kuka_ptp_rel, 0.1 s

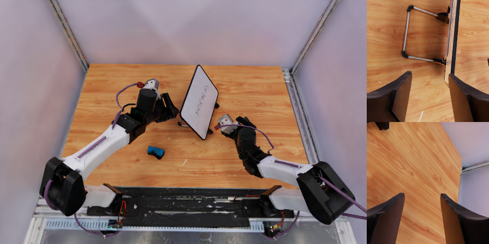R joints 32 72 18 39 27 -46, 332 -215 119, 97 7 -24, 24 -60 77, 51. L joints -32 75 56 -11 -2 -37, 335 83 197, 75 -42 -51, -13 -85 51, 51. Camera -169 29 956, 51 0 -86, 1 -100 0

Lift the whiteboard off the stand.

R: PTP_REL {A1 -0.08, A2 0.19, A3 -0.06, A4 0.35, A5 -0.37, A6 -0.67}
R: GRIP(50.2)
L: PTP_REL {A1 -0.30, A2 0.50, A3 0.73, A4 -0.42, A5 -0.08, A6 -0.27}
L: GRIP(49.8)
